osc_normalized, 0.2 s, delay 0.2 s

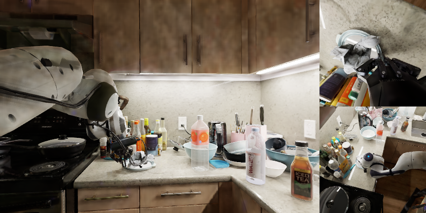R 793 254 22, 25 -3 -97, -71 67 -21, 10. Camera -9 -296 360, 93 37 0, 37 -93 -1

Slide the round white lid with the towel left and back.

[0.036, -0.176, 0.000, 0.000, 0.000, -0.004, 1.00]
